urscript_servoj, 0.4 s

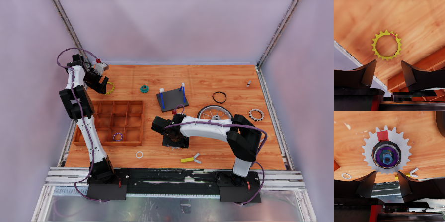R joints 66 103 72 -55 17 71, 150 -15 53, 29 -6 -96, -11 -99 3, 69. L joints 20 140 125 -58 24 53, 506 440 46, 38 -30 -87, -59 -80 2, 81. Camera -181 8 936, 51 3 -86, 2 -100 -2
servoj([1.1474, 1.7967, 1.2535, -0.9537, 0.3002, 1.2361]) # right
rq_move(57) # right
servoj([0.3447, 2.4431, 2.1875, -1.0191, 0.4204, 0.9166]) # left
rq_move(22) # left

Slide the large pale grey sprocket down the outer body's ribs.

servoj([1.1420, 1.8147, 1.2074, -0.8866, 0.2913, 1.2312]) # right
rq_move(173) # right
